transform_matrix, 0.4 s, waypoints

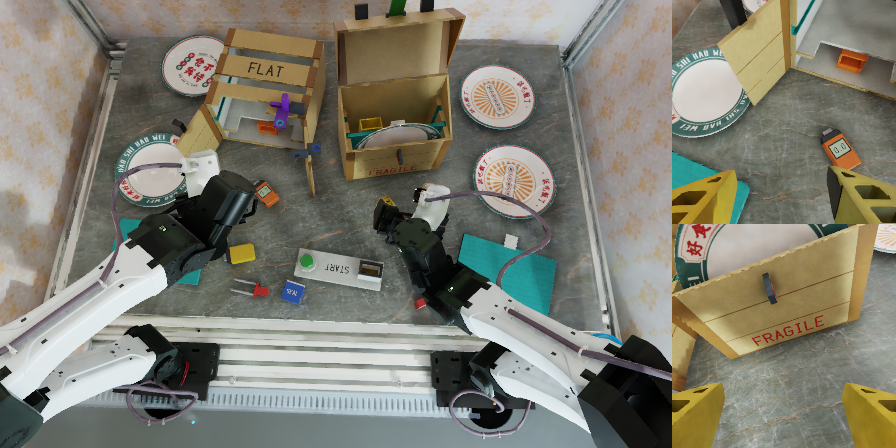R 296 -147 111, 87 10 -48, -3 -97 -26, 73. L 294 209 156, 70 24 -67, 28 -96 -5, 55. Camera 10 -29 844, 32 2 -95, 3 -100 -1
right matrix: 0.489 -0.029 0.872 0.296 -0.240 -0.965 0.102 -0.147 0.838 -0.260 -0.479 0.111; gripper: 0.073
left matrix: 0.652 0.284 0.703 0.294 0.157 -0.958 0.241 0.209 0.741 -0.047 -0.669 0.156; gripper: 0.055

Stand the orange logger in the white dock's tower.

right matrix: 0.458 0.038 0.888 0.286 -0.236 -0.958 0.163 -0.094 0.857 -0.284 -0.430 0.121; gripper: 0.059
left matrix: 0.706 0.094 0.701 0.281 0.056 -0.995 0.077 0.227 0.706 -0.015 -0.709 0.192
